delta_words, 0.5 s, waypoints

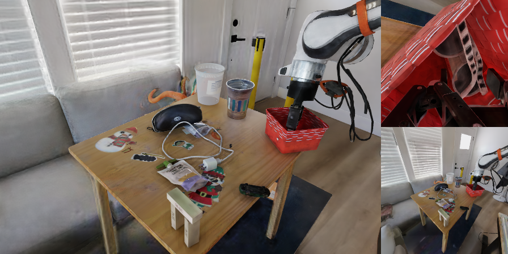R 304 413 624, -14 94 -30, -45 -33 -83, 55. Camera 445, 1 52 85, 100 -1 0

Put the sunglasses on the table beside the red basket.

R left 3 down 5 near 3 tipaway 1 tipleft 1
